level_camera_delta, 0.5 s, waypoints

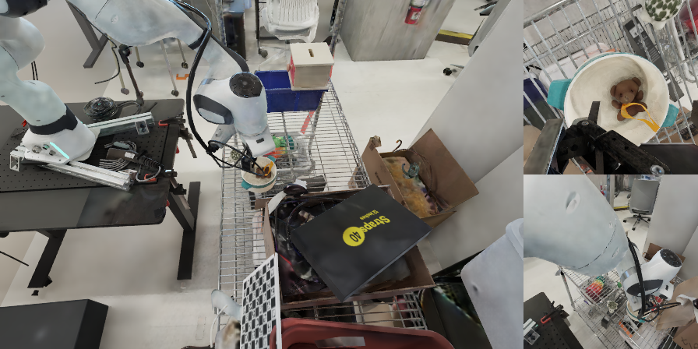R -16 660 539, 6 98 20, 36 -21 91, 88. Camera 754, 0 81 58, 100 0 0

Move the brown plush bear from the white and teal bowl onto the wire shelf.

R511503494500500497500
